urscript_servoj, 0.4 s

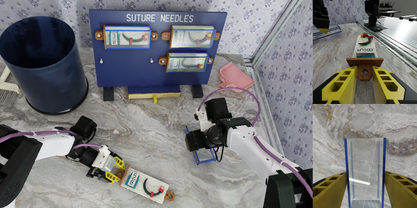R joints 8 92 56 -39 -1 -4, 320 -256 48, 24 5 -97, 20 -98 0, 70. L joints -27 115 54 -24 70 85, 215 26 36, -39 -85 -34, -91 41 0, 28. Camera -1 2 841, 51 -11 -85, -4 -99 11
servoj([0.1431, 1.6135, 0.9797, -0.6833, -0.0219, -0.0670]) # right
rq_move(62) # right
servoj([-0.4793, 2.0123, 0.9465, -0.4246, 1.2241, 1.4893]) # left
rq_move(178) # left

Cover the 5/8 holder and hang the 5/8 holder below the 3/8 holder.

servoj([0.1366, 1.5924, 1.3103, -1.0913, -0.1128, -0.4796]) # right
rq_move(100) # right
servoj([-0.4617, 1.8255, 0.6583, 0.3427, 1.1135, 0.8805]) # left
rq_move(218) # left
